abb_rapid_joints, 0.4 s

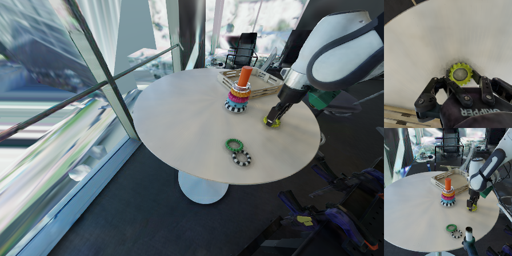R joints -1 20 -3 -134 2 154 -11, 513 -33 12, -1 -1 -100, -12 99 0, 65. Camera 346 472 371, 60 -34 -72, -48 -88 1
MoveAbsJ [-0.6,20.3,-2.7,-134.1,2.4,154.0,-10.7], vmax, fine, tool0;
g_MoveTo 65.4;

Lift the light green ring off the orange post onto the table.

MoveAbsJ [-1.1,20.8,-2.0,-133.6,2.5,154.0,-10.8], vmax, fine, tool0;
g_MoveTo 47.6;
